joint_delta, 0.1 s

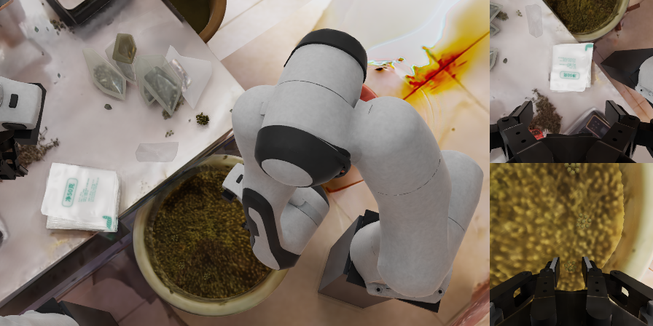R joints -9 33 9 -165 14 198 -46, 179 -142 358, 0 0 -100, 66 -75 0, 28. L joints 28 -42 17 -150 11 108 33, 313 256 763, -2 -2 -100, -95 30 1, 85. Camera -106 -25 1648, 31 -9 -95, -27 -96 0

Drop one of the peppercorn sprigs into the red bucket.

R500498500499500498500489
